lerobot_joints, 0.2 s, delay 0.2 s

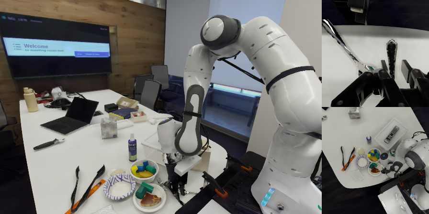R joints -5 44 16 -141 -30 161 38, 301 135 36, -34 -1 -94, -2 100 -1, 29. Camera -34 567 641, 71 -63 -33, -66 -75 3
{"j1.pos": -4.6, "j2.pos": 44.1, "j3.pos": 16.1, "j4.pos": -140.9, "j5.pos": -30.5, "j6.pos": 161.3, "j7.pos": 37.5, "grip.pos": 33}

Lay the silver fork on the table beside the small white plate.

{"j1.pos": -2.2, "j2.pos": 47.1, "j3.pos": 14.0, "j4.pos": -139.6, "j5.pos": -31.0, "j6.pos": 163.6, "j7.pos": 37.9, "grip.pos": 34}
